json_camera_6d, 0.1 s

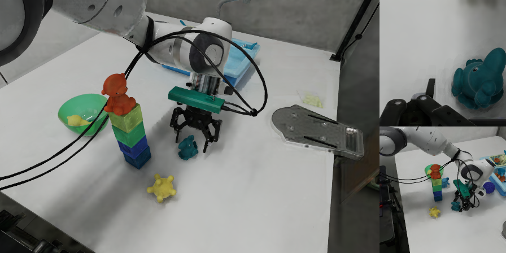R 4 61 672, -20 92 34, -91 -30 28, 85. Camera 556, 1 -69 -72
{"arm": {"position": [0.004, 0.061, 0.672], "rotation": [-0.355, 0.252, -0.900, -0.914, -0.295, 0.278], "gripper": 0.085}}

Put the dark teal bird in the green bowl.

{"arm": {"position": [-0.002, 0.064, 0.677], "rotation": [-0.380, 0.246, -0.892, -0.899, -0.323, 0.295], "gripper": 0.085}}
